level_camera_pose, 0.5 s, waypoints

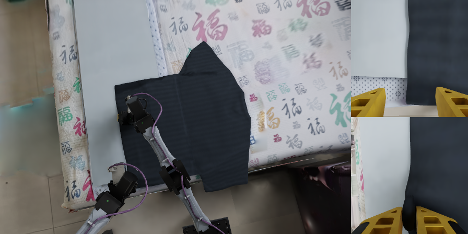R -255 1162 257, -70 69 18, 72 69 13, 9. L -214 1107 -34, -2 93 36, 97 -7 23, 44. Camera 1200, 1 98 22, 100 -1 0
R436790314430569518572569513009 L447777241498593536597493523044

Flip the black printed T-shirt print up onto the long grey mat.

R436790314430569518571569513000 L445792244492593536597499522045
